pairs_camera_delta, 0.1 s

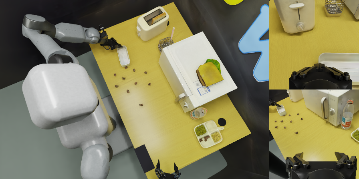R 174 397 1023, 4 -50 87, 97 24 9, 89. L -97 -333 1455, 66 6 75, 24 93 -28, 1. Camera 1361, 0 -25 -97

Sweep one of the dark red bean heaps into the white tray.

R: position x=-3 y=-5 z=-6 rotation rx=-0.3 ry=-1.5 rz=-2.7 | L: position x=+2 y=+12 z=-2 rotation rx=+0.2 ry=-0.2 rz=+0.0 grip=-1
